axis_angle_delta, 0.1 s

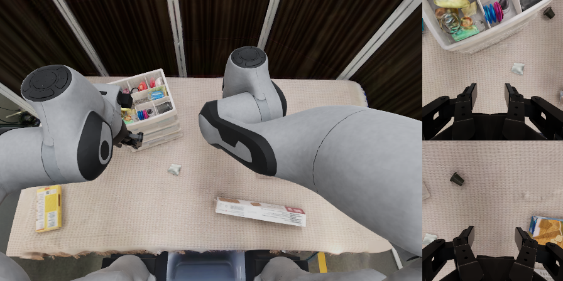R 464 -87 178, -1 0 -100, -6 -100 1, 58. L 373 220 262, 9 0 -100, -9 -100 -1, 40. Camera 148 -13 858, 37 0 -93, 1 -100 1

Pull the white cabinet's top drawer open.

right position: 3.8 4.1 -3.3; rotation: 0.02 0.00 1.00 20.6; gripper: 5.8
left position: 1.9 -1.4 -3.5; rotation: 0.00 -0.33 0.95 17.8; gripper: 4.0
